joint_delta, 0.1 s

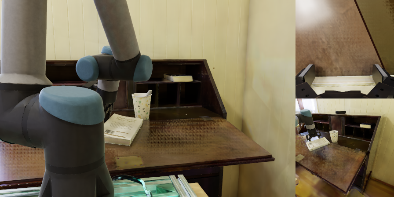R joints -213 -83 139 -152 -76 -101, 435 -47 10, 20 16 -97, 92 -38 13, 85. Camera -480 -62 280, 97 -17 -18, -18 -98 0

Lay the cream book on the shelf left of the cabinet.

R476490517507501467499
